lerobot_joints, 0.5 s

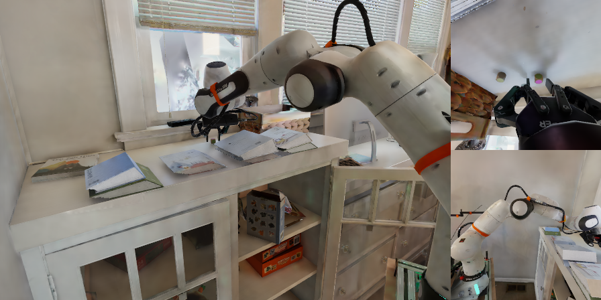R joints -6 43 -20 -68 1 137 26, 799 -316 20, 34 -34 -88, 70 72 0, 47. Camera 127 547 277, 55 -79 -27, -82 -57 -3
{"j1.pos": -5.8, "j2.pos": 43.1, "j3.pos": -19.9, "j4.pos": -68.4, "j5.pos": 1.0, "j6.pos": 136.7, "j7.pos": 25.6, "grip.pos": 54}

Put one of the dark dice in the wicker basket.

{"j1.pos": -5.8, "j2.pos": 42.2, "j3.pos": -19.3, "j4.pos": -69.9, "j5.pos": 1.1, "j6.pos": 136.8, "j7.pos": 25.1, "grip.pos": 55}
